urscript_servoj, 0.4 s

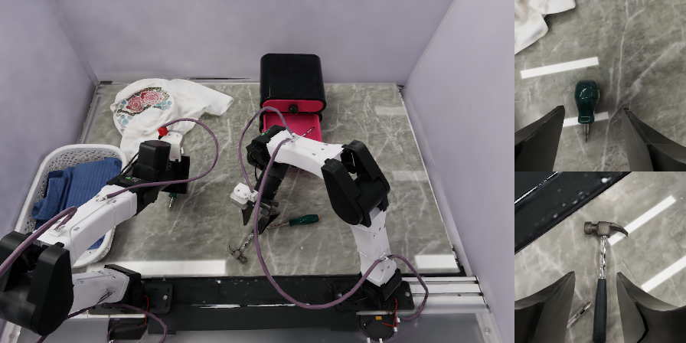R joints 41 123 91 -86 -54 -116, 170 -1 76, -74 43 -52, 56 82 -10, 46. L joints -19 73 38 -12 -7 -6, 307 218 85, 69 -11 -72, -18 -98 -1, 61. Camera -124 9 860, 50 -3 -86, -2 -100 2
servoj([0.7158, 2.1548, 1.5905, -1.4931, -0.9357, -2.0206]) # right
rq_move(113) # right
servoj([-0.3330, 1.2662, 0.6681, -0.2038, -0.1183, -0.0968]) # left
rq_move(67) # left

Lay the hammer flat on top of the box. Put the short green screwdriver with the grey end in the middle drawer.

servoj([0.7158, 2.1593, 1.5905, -1.4966, -0.9371, -2.0206]) # right
rq_move(114) # right
servoj([-0.3035, 1.2252, 0.6197, -0.1822, -0.1214, -0.1197]) # left
rq_move(64) # left
